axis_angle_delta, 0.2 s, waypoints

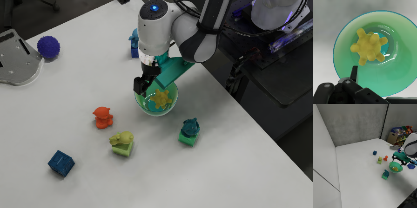R 515 -15 119, 2 1 -100, 99 17 2, 87. Camera 858 491 1042, -29 -42 -86, -82 58 0

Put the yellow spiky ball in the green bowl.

position: -1.7 0.0 8.1; rotation: -0.31 0.93 -0.19 1.6
